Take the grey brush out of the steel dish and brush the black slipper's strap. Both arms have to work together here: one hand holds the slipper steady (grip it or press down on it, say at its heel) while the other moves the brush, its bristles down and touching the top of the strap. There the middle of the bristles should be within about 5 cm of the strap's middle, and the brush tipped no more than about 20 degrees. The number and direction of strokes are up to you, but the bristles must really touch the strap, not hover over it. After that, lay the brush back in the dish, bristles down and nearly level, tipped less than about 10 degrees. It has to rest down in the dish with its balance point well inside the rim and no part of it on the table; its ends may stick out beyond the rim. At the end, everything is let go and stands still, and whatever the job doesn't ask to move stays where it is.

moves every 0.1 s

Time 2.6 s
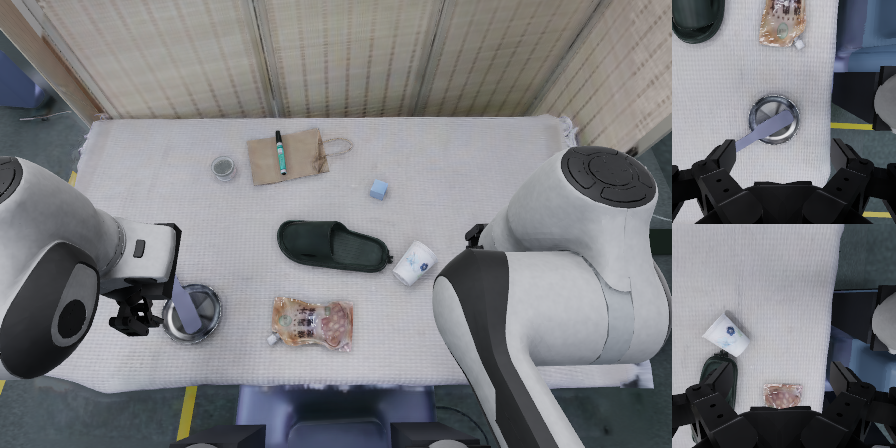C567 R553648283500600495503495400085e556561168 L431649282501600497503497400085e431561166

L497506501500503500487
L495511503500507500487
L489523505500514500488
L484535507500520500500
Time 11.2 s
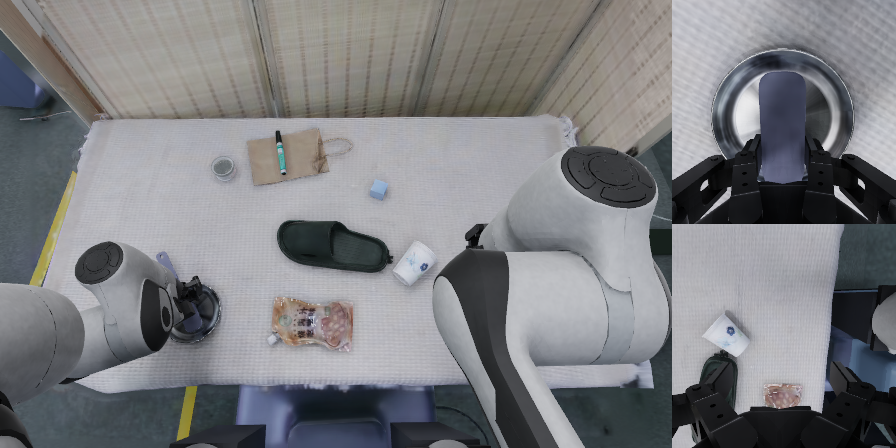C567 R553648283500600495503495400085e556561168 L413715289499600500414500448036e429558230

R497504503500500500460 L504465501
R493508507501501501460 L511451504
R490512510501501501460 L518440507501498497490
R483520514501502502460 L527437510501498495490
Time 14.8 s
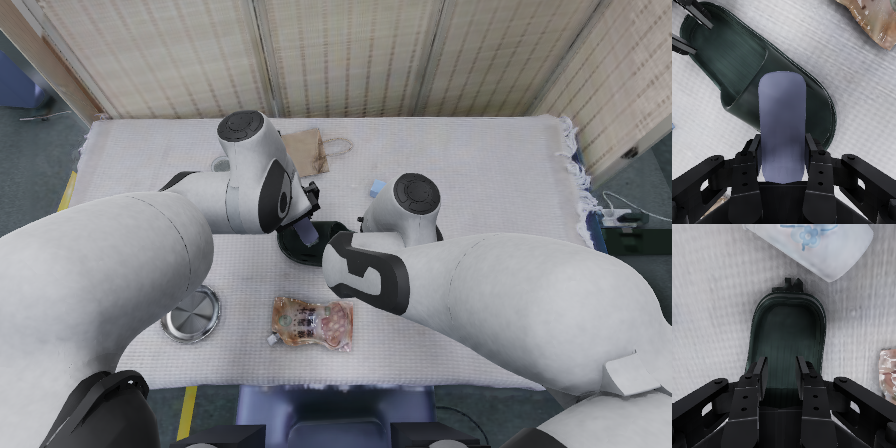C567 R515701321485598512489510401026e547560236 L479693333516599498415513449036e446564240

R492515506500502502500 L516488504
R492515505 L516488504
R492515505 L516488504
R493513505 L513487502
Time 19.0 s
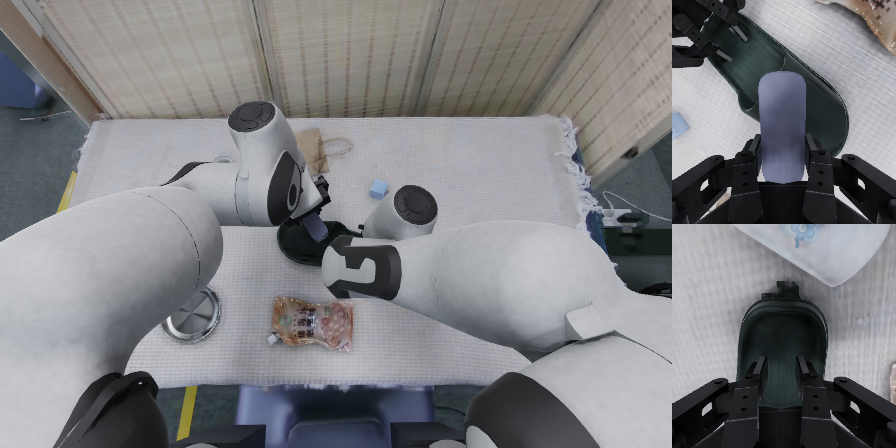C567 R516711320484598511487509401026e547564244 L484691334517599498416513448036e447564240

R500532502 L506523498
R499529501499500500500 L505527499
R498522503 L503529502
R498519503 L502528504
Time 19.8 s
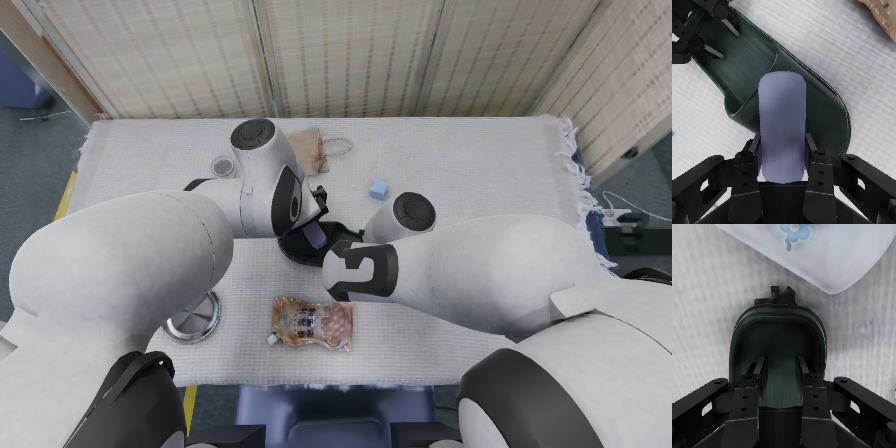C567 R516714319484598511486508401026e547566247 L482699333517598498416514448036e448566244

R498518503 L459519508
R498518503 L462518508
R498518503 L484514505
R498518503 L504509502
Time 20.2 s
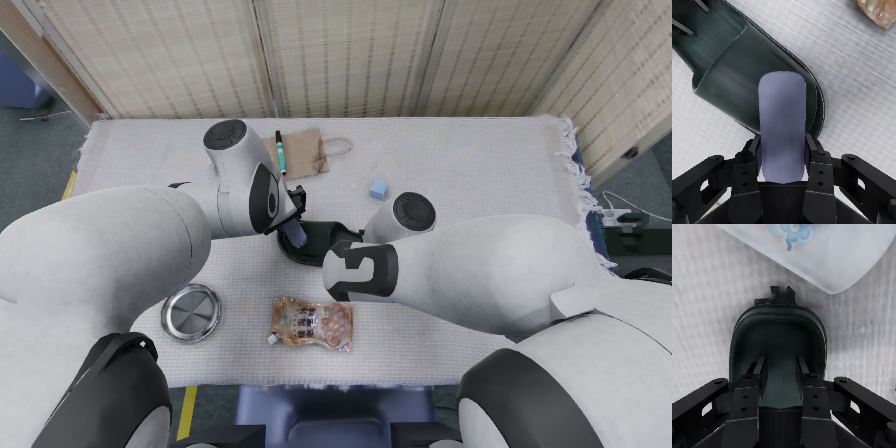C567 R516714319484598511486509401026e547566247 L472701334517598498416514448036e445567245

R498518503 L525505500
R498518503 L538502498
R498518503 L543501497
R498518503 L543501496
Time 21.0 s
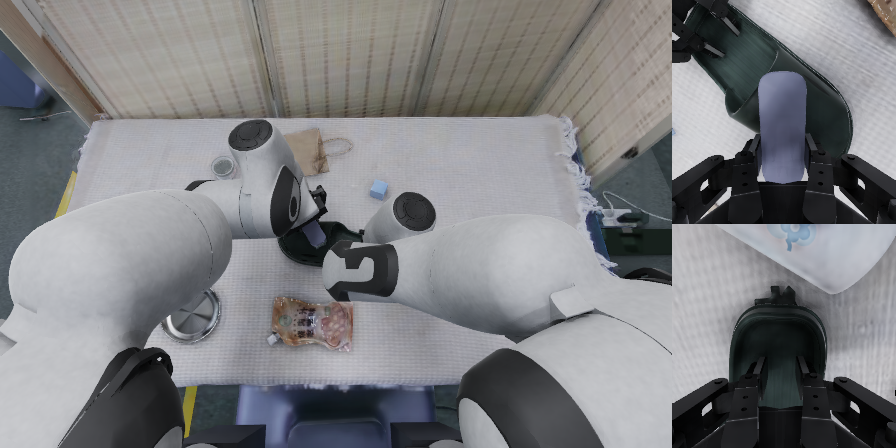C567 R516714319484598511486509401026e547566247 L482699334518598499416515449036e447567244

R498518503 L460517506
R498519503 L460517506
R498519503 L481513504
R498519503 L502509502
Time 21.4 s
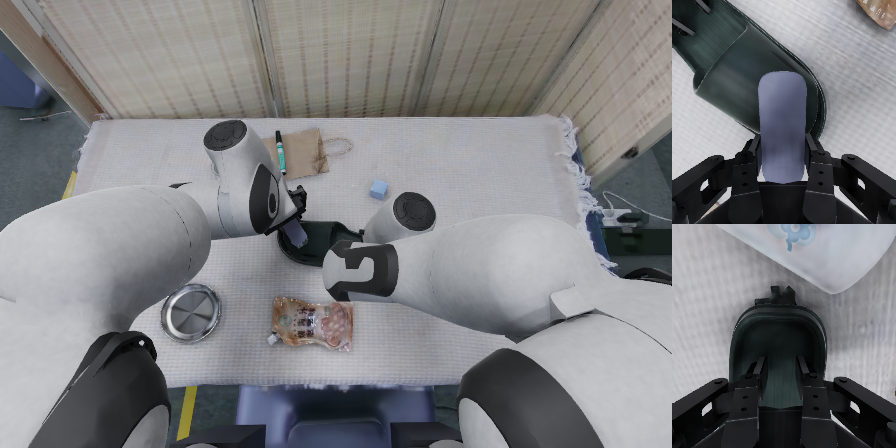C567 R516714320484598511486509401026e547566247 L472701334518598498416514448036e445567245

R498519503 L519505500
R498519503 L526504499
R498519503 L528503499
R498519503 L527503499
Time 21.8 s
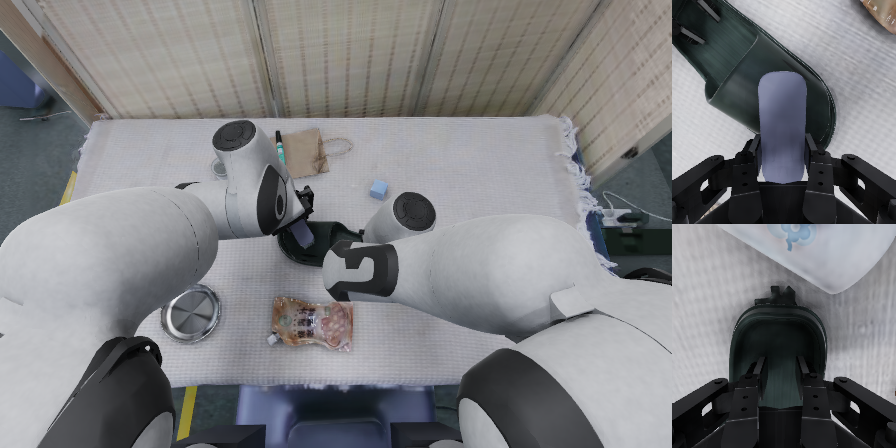C567 R516714320484598511486509401026e547566247 L477700334518598499415515449036e446567245

R498519503 L521504499
R498519503 L518505499
R498519503 L516505499
R498519502 L516505499
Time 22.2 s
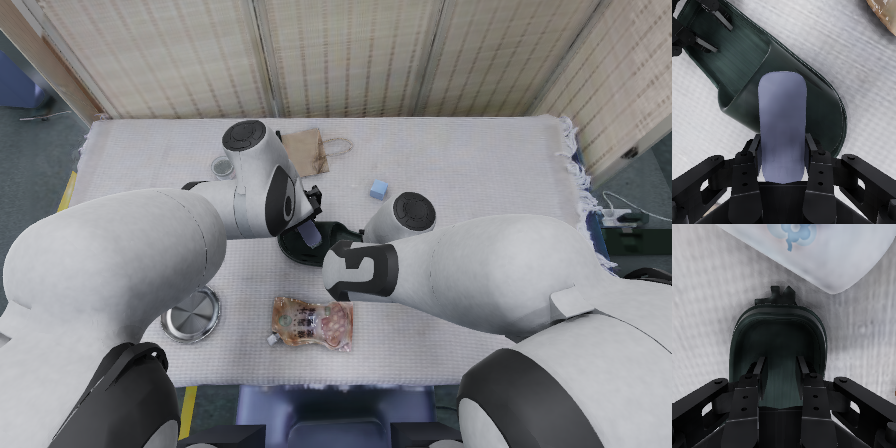C567 R516714320484598511486509401026e547566247 L481700334518598499415515449036e447567244

R498519502 L516505499
R498519502 L516505499
R498519502 L515505499
R498519502 L512506499
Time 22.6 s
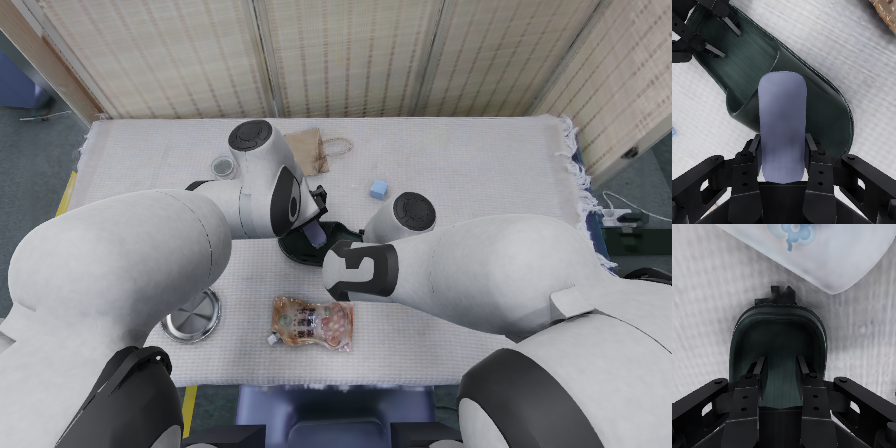C567 R516714320484598511486509401026e547566247 L483699334519598499416515449036e448567244

R498519502 L510506499
R498519502 L507507499
R498519502 L506507500
R498519502 L506507500
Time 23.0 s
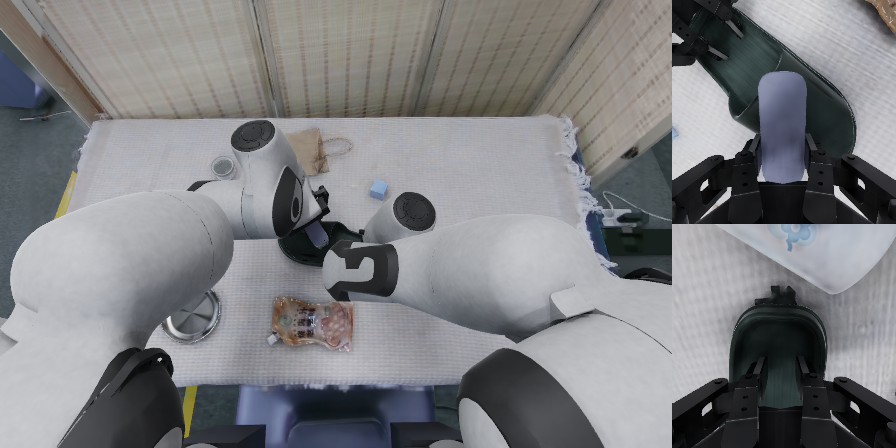C567 R516714320484598511486509401026e547566247 L484699333519598499416515448036e448567244

R498519502 L505507500
R498519502 L505507501
R498519502 L504507501
R498519502 L503507501
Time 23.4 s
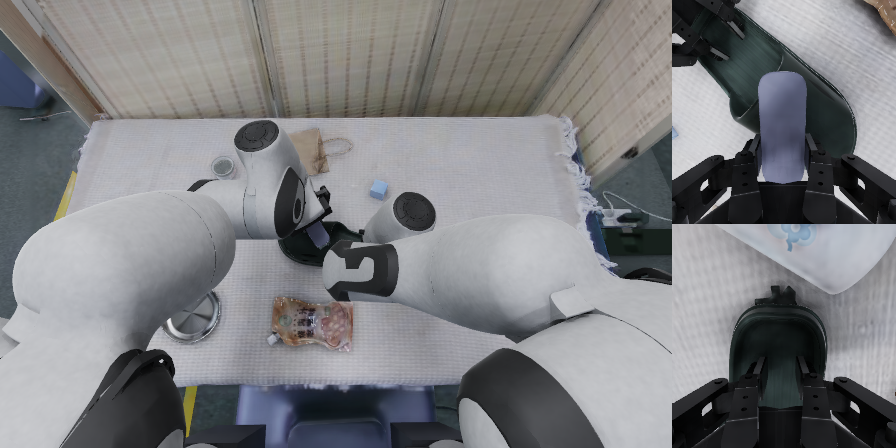C567 R516714320484598511486509401026e547566247 L485699333518598499416515448036e448567244

R498519502 L503507501
R498519502 L503507501
R498519502 L503507501
R498519502 L502507501
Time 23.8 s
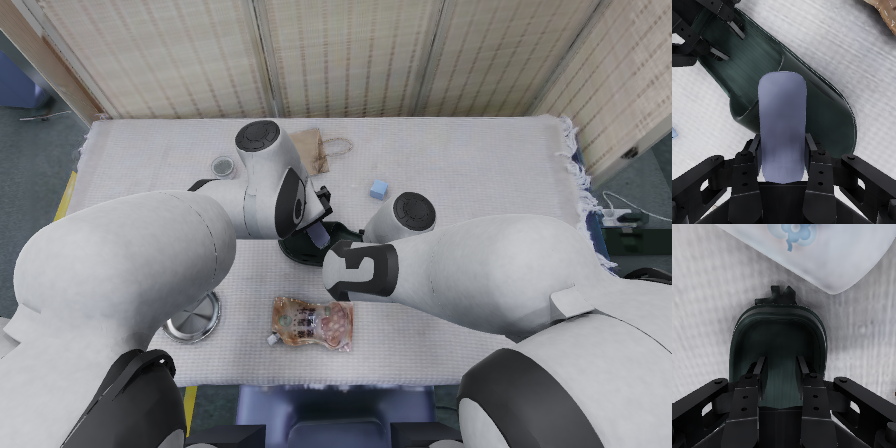C567 R516714320484598511486509401026e547566247 L485699333517598499416514448036e448567244

R498519502 L502507501
R498510502 L502496501
R498502502 L502485501
R498484502 L494468496
R499466502 L485452491
R501455503499499499540 L470455483500500501490
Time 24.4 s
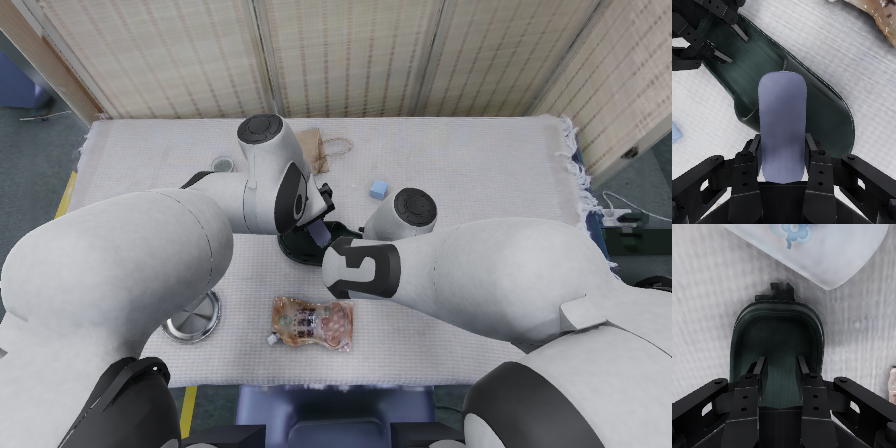C567 R516710319483598509487507401027e547564243 L485694333517599498415513448036e447565242

R505449504499499498540 L457464477500500502490
R508450504499499497540 L448477469
R508465502500500497540 L455487471
R510469502499498494534 L455491470500500502490
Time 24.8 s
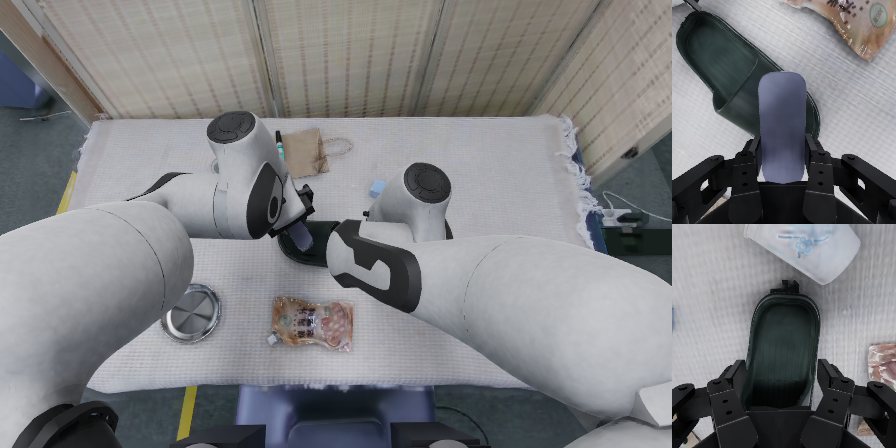C567 R517695320483598508490506401069e549558232 L475689328514599497416511447036e442561235

R513472502497495492522 L455492471
R516469502496494490510 L452492470502501502490
R512473505497495492500 L460491475502501501490
R512472508498496493500 L458490475503502501490
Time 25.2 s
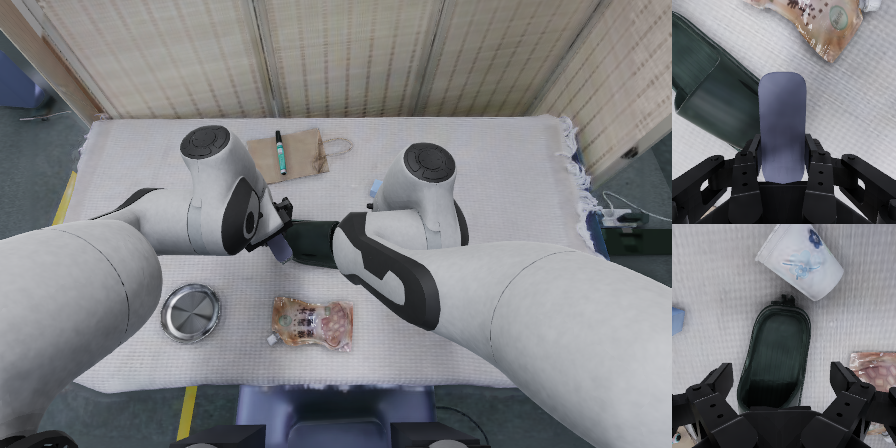C567 R521687319489599503497503400085e550556225 L464690321512599496416508446036e439558230

R513472509498495493500 L457490474503502501490
R516471509498494492500 L453490472503502502490
R514477509498496493500 L460491476503501501490
R512482509499497494500 L459491474503501501490
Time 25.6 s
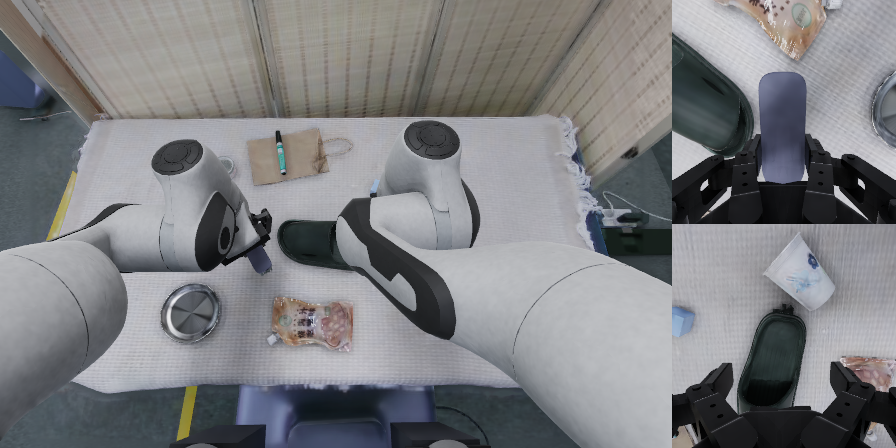C567 R524679319494600500502501400085e551555221 L454690315509600496416506446036e435556224

R511486509499497494500 L458491473503502501490
R511488509499497494500 L454492471503502501490
R509491509499497495500 L462491476503502501490
R508494510500498496500 L461492475503501501490
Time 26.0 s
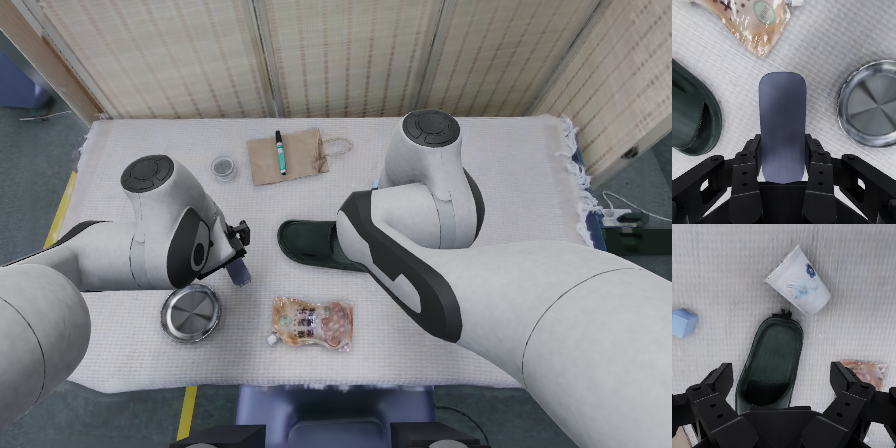C567 R525676319497600499504499400085e552555219 L443690309507600496416504447036e432555219

R507496509501499496500 L460494473503501501490
R507498509501499497500 L456496471503502501490
R506499508501499497500 L464496475503502500490
R506499508501499497500 L464501475503502500490
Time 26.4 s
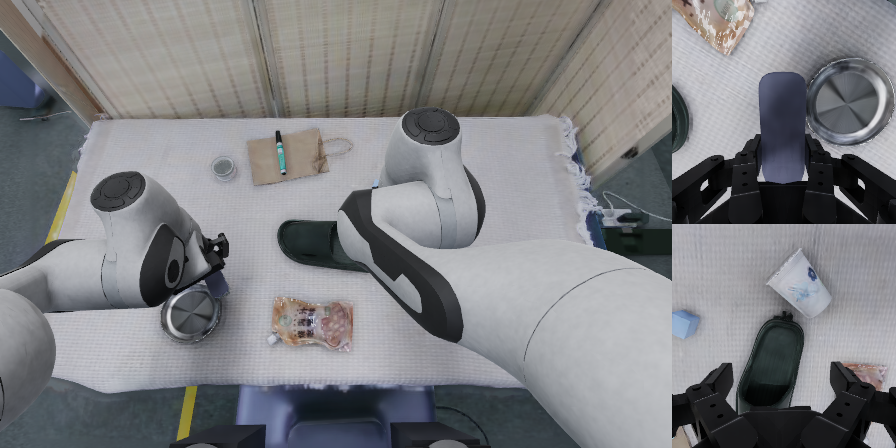C567 R526676320498600499505499400085e552555219 L432692303504600497415502447036e429554215

R504499507 L465506475503502501490
R501500506 L461511473503501501490
R498501504 L469508477503501501490
R497502502 L472512479503501501490
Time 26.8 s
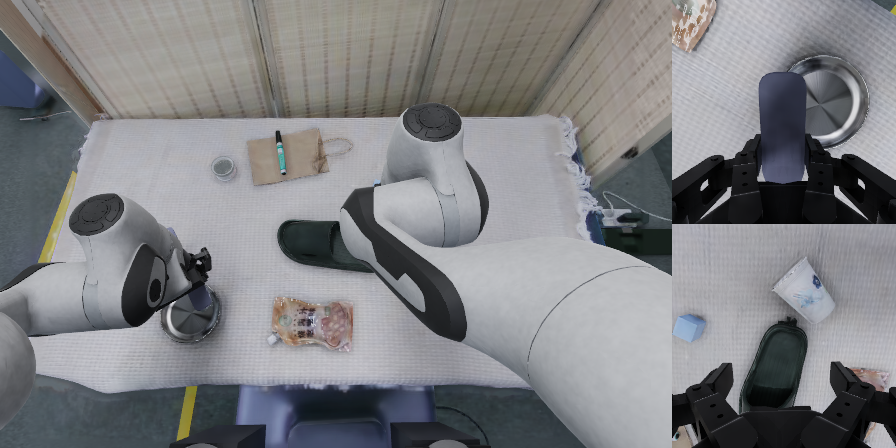C567 R527675321500600500506500400085e552555219 L423696297502600497416500446036e428554213

R497503501 L477513483503502501490
R498504501 L479515485503502500490
R500503501 L480516487
R500502502 L481516489501501501490
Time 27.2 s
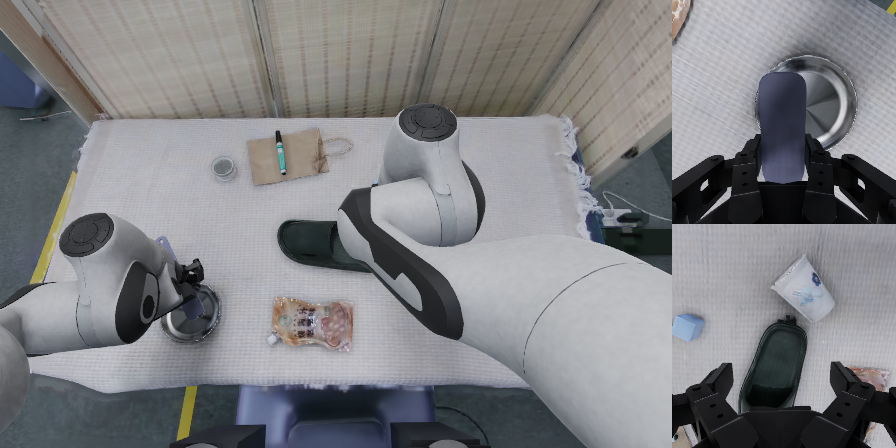C567 R527675321500600500506500400085e552555220 L419700293502600499415501447036e427554214

L484514492
L486514494
L487513495
L487512495
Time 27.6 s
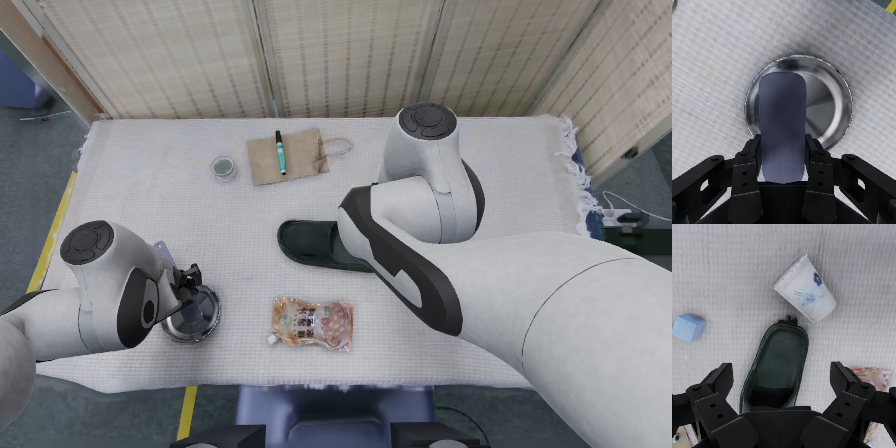C567 R527675322500600500506500400085e552555221 L417703292501600499415500447036e427554216

L487512495
L487512495501501501490
L487511495
L489509495
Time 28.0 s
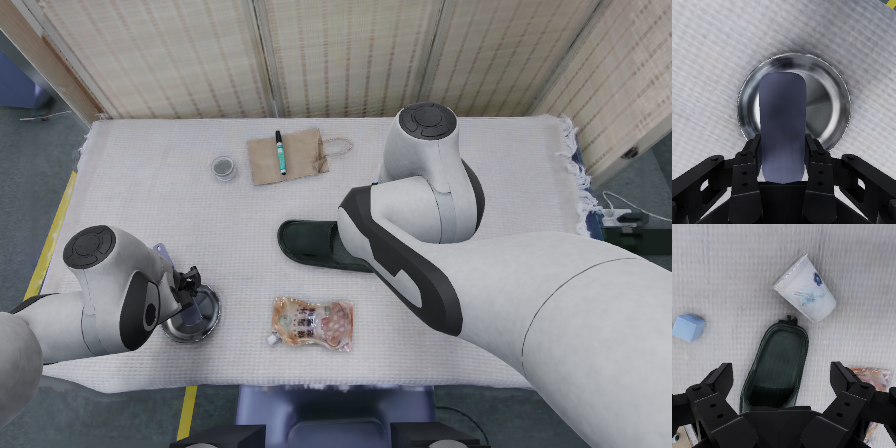C567 R527675322500600500506500400085e552555221 L416705291500600499415500447036e427555219

L490506496
L491504497
L491503497
L492503497
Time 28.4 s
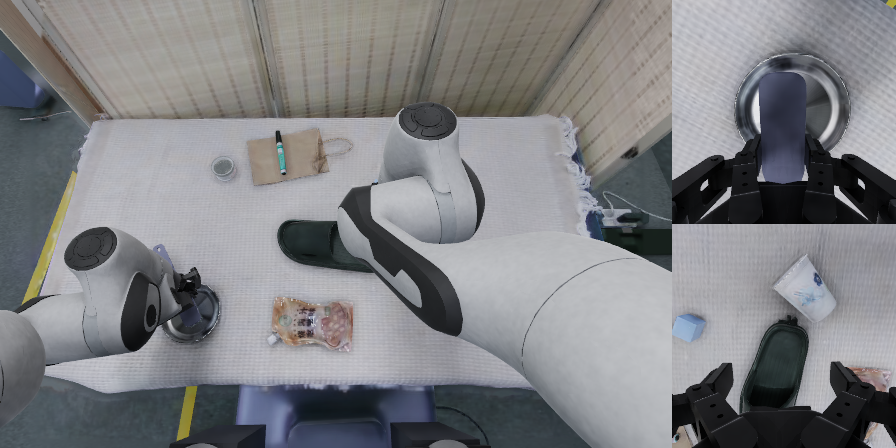C567 R527675322500600500506500400085e552555221 L415706291500600499415500447036e427555220

L492503497
L493502497
L495502498
L498501499
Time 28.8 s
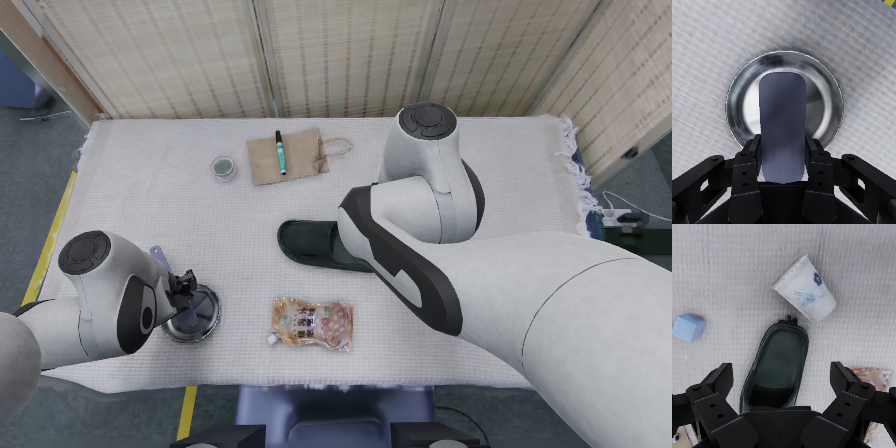C567 R527675322500600500506500400085e552555221 L413706290500600500415500448036e427555220

hold
hold
hold
hold
hold
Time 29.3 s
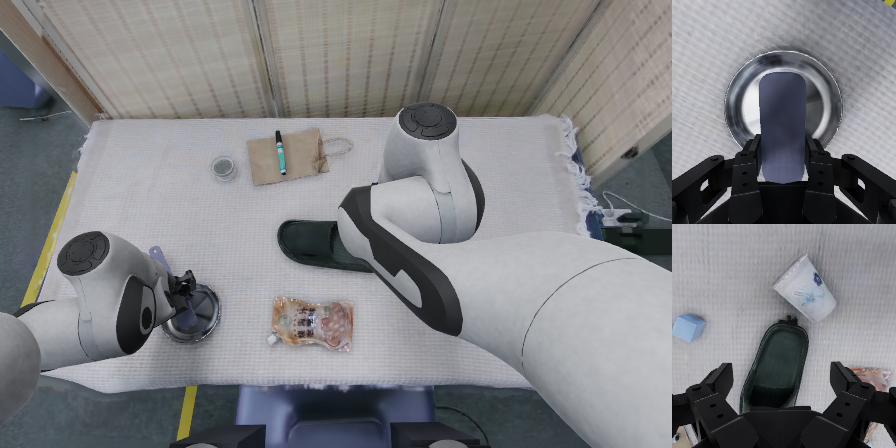C567 R527675322500600500506500400085e552555221 L413707290500600500415500447036e427555220

hold
hold
hold
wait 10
L500506500
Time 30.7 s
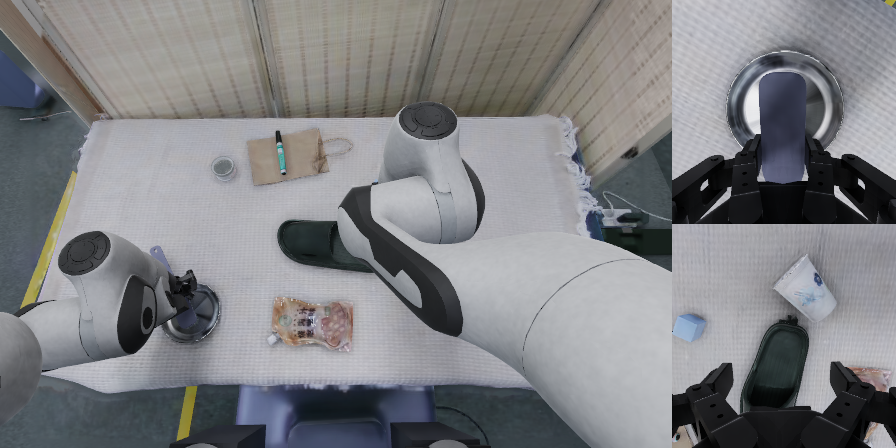C567 R527675322500600500506500400085e552555221 L413707290500600500415500447036e427555220

L499512499
L499512499
L499514498
L499514499
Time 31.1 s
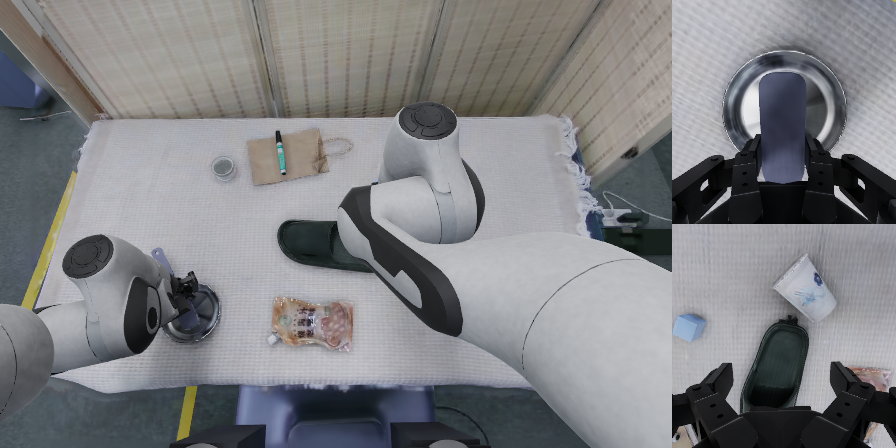C567 R527675322500600500506500400085e552555221 L413710290500600500415500447036e427556224

L499513500
L499510500
L499510501
L499509502
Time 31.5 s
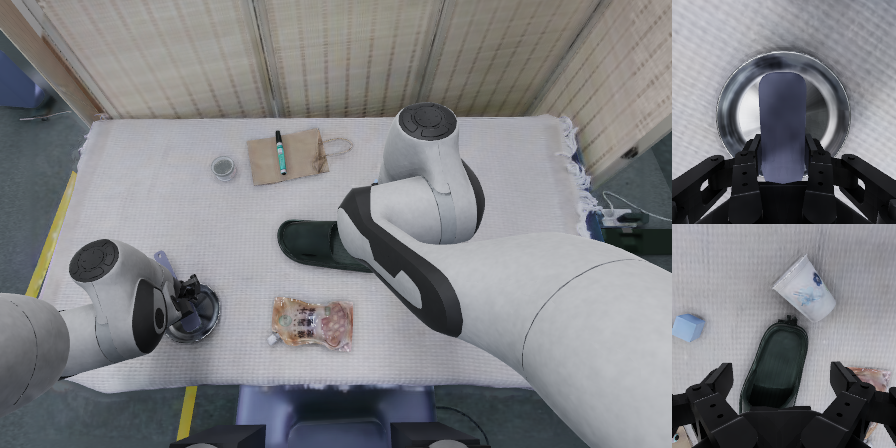C567 R527675321500600500506500400085e552555221 L413713289500600500415500447036e428557228

L499509502
L499507503
L498504503
L497502503
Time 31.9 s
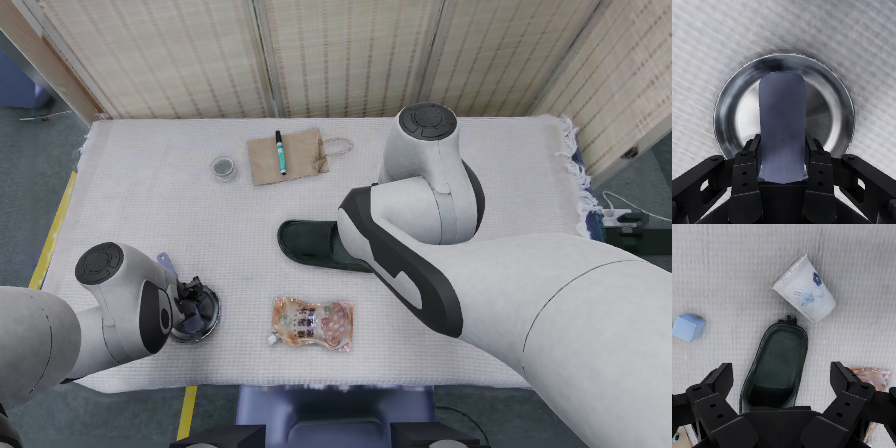C567 R527675321500600500506500400085e552555221 L414715289500600500415500447036e429558230

L497500504
L497499505
L497499504
L497500504
L497500502
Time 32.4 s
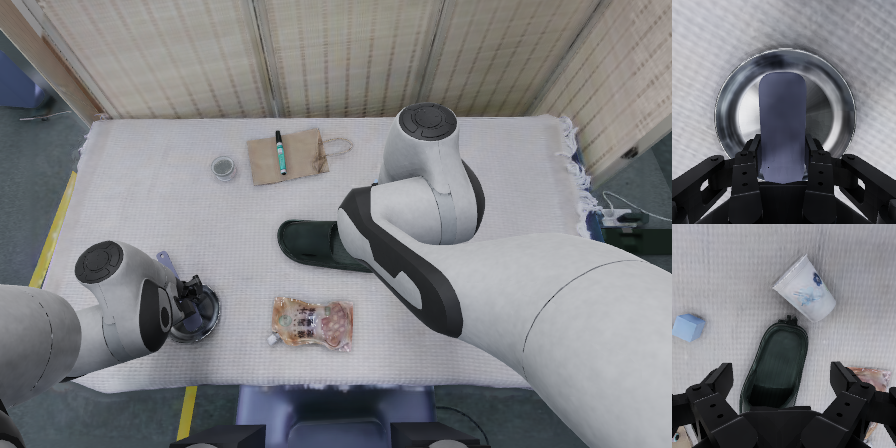C567 R527675321500600500506500400085e552555221 L413715290500600500415500448036e429558231

L498501501
hold
hold
hold
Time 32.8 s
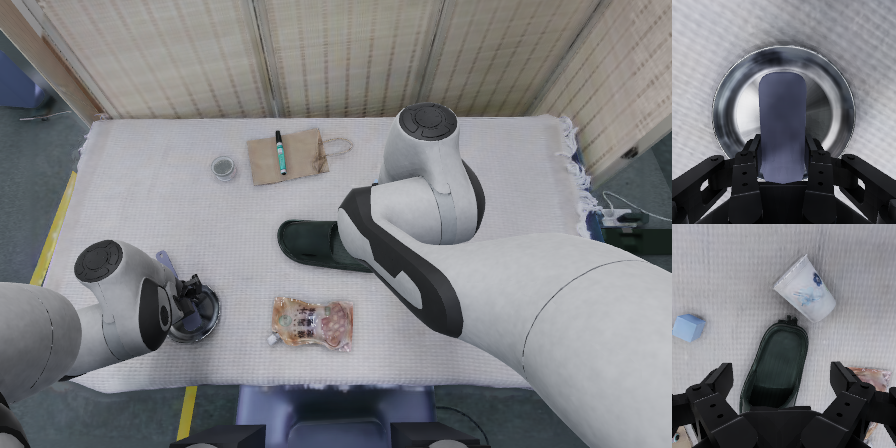C567 R527675321500600500506500400085e552555221 L413715290500600500415500447036e429558231

L500500499500500500528
L500499499500500500528
L500499499500500500528
L500499499500500500521
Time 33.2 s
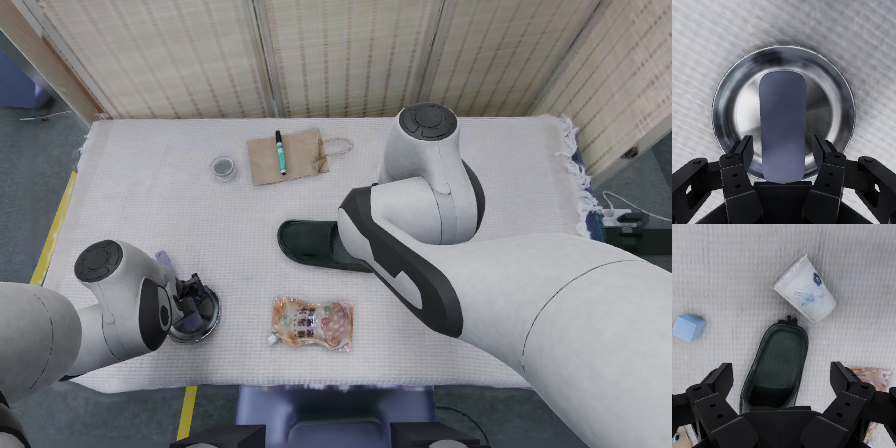C567 R527675321500600500506500400085e552555221 L413715290500600500415500447059e429558231

L500499499500500500509
hold
hold
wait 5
L501491499500500500521
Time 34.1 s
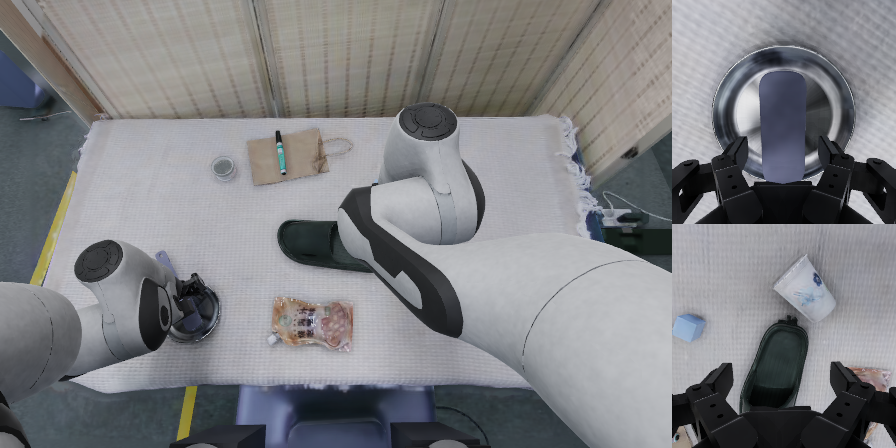C567 R527675321500600500506500400085e552555221 L413715290500600500415500448065e429558231

L501482499500500500521
L501465499500500500520
L503447500500499499508
L505435501
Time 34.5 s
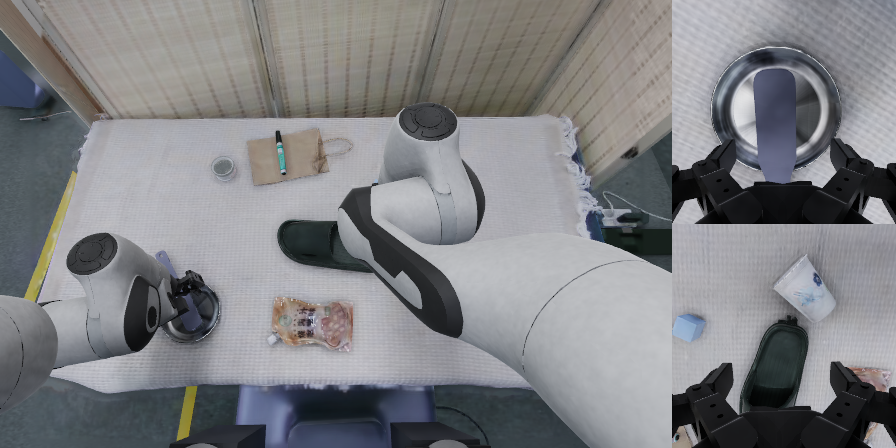C567 R527675321500600500506500400085e552555221 L411709290498600498414497449085e427556223

L507429501502499498500
L506440498503499498500
L504453496503499499500
L502472495
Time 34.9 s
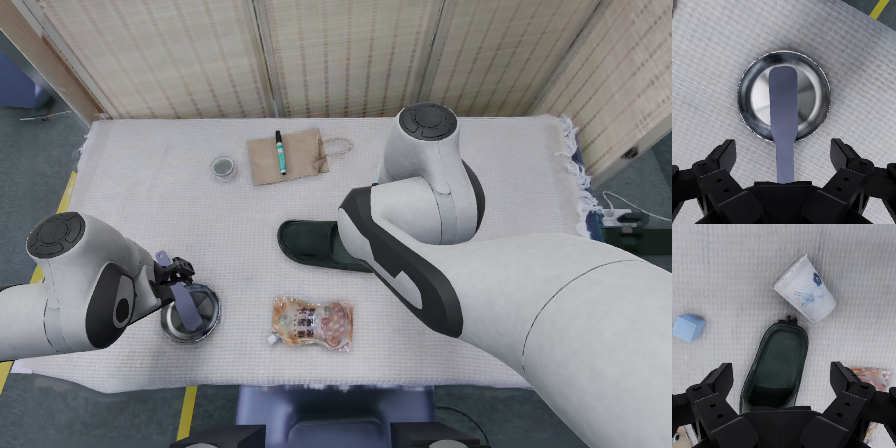C567 R527675321500600500506500400085e552555221 L412692292500600500414500449085e425553205

L502486493
L503495493
L503498493
L503498493
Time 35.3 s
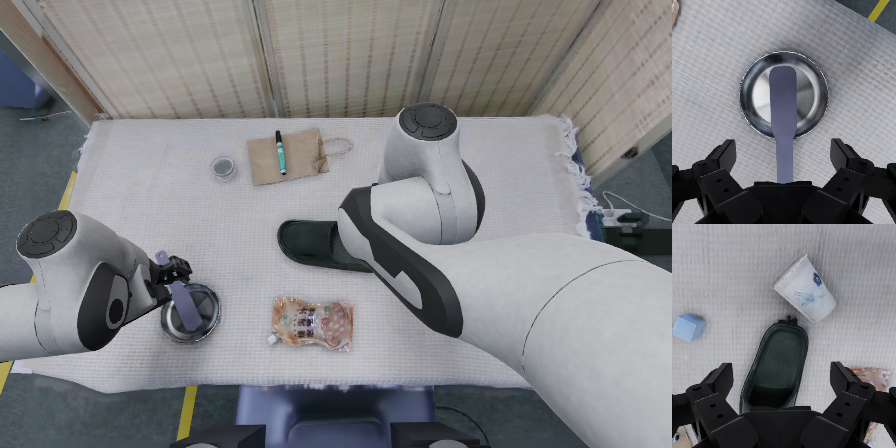C567 R527675321500600500506500400085e552555221 L412691291500600500414500449085e424553202

L503498494
L503497495
L503496496
L503496498
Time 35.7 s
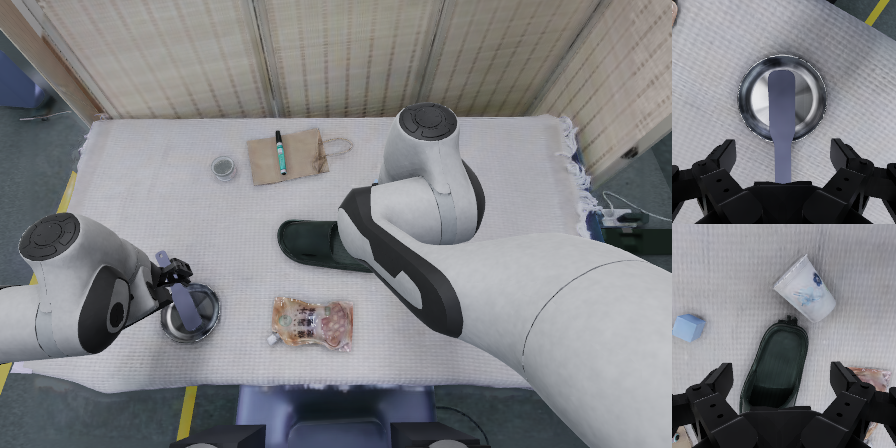C567 R527675321500600500506500400085e552555221 L413691290500600500415500448085e424553201

L502497499
hold
hold
hold
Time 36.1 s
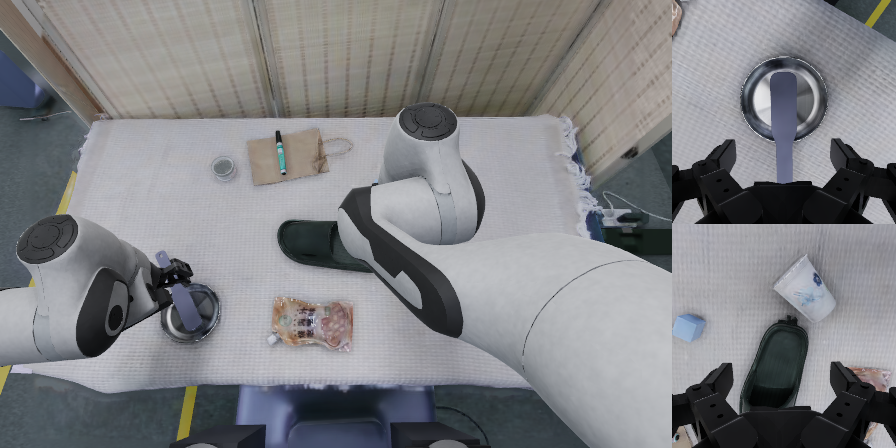C567 R527675321500600500506500400085e552555221 L413690290500600501415500448085e424553199

hold
hold
hold
hold
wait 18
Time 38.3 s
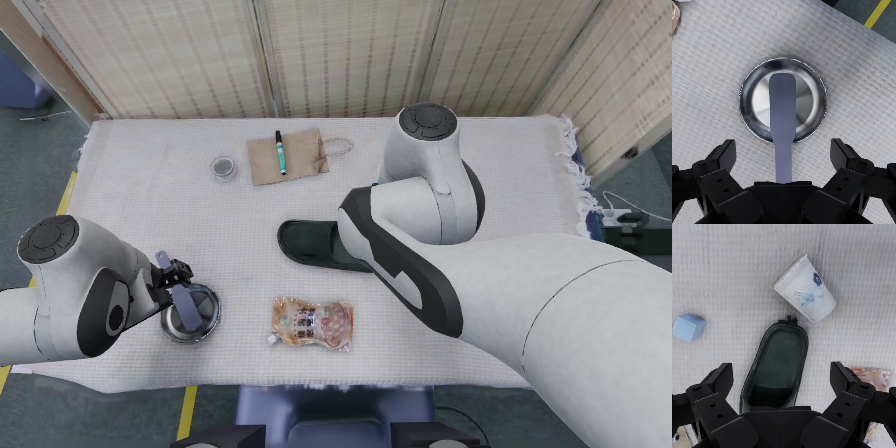C567 R527675321500600500506500400085e552555221 L413690290500600500415500448085e424553200

done
